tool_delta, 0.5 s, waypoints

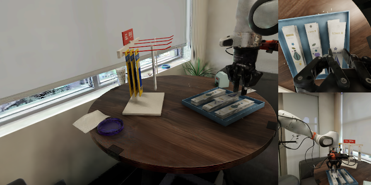R 356 304 645, -1 100 0, 38 1 -92, 32. Camera 386, -4 39 92, 100 9 0

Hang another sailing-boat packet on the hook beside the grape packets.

R501504492500500610468
